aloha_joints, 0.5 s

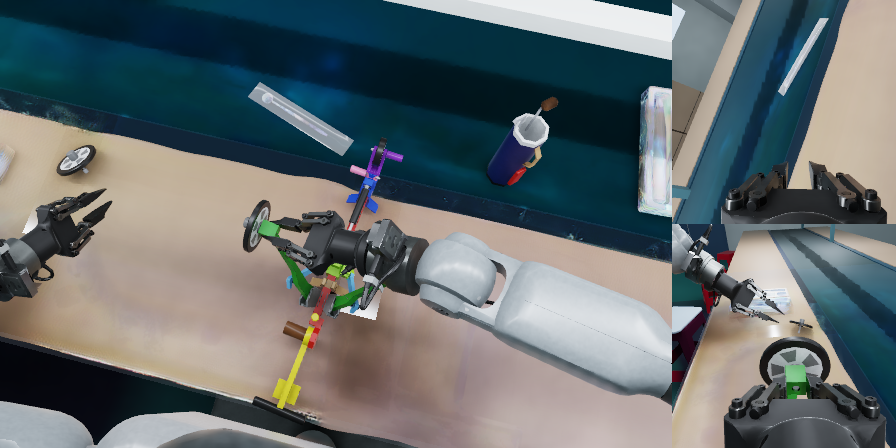R joints 12 40 -73 118 65 -12 -8, 352 128 217, 11 87 -47, 99 -13 -2, 22. L joints 46 17 46 -116 -14 -8 -28, 360 431 137, 81 -21 -55, -59 -34 -73, 25. Camera 136 -28 1060, 28 7 -96, 24 -97 0
[0.798, 0.292, 0.808, -2.016, -0.252, -0.135, -0.485, 0.28, 0.214, 0.700, -1.271, 2.066, 1.142, -0.211, -0.141, 0.25]

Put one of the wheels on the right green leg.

[0.809, 0.030, 0.885, -1.662, -0.358, -0.196, -0.713, 0.27, 0.214, 0.700, -1.271, 2.066, 1.142, -0.211, -0.141, 0.16]
